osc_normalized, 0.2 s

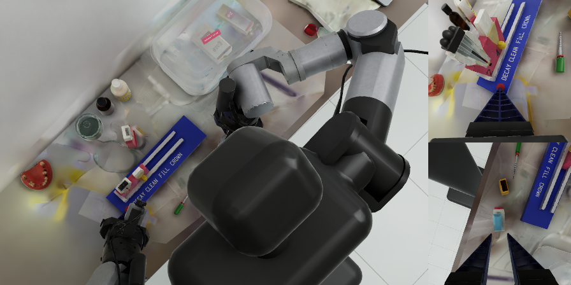R 225 -165 79, -11 24 -97, 92 40 0, 35. L 274 170 28, 51 -44 -74, -84 -45 -31, 0. Camera 55 67 1439, 14 -13 -98, -69 -72 0

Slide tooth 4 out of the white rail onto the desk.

[0.144, 0.070, 0.145, -0.005, 0.001, -0.092, 0.29, 0.000, 0.000, 0.000, 0.000, 0.000, 0.000, 1.00]
